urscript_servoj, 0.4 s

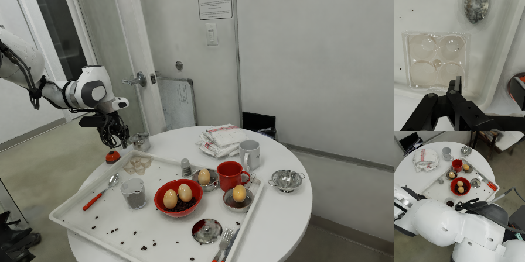R joints 31 57 -10 -75 11 131 2, 674 299 123, 0 0 -100, -29 96 0, 60. Camera 154 -534 620, 70 54 -46, 55 -82 -13
servoj([0.5389, 0.9885, -0.1729, -1.3056, 0.1913, 2.2868, 0.0271])
rq_move(74)

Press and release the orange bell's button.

servoj([0.5831, 1.0119, -0.1492, -1.3089, 0.1920, 2.4766, -0.0176])
rq_move(234)
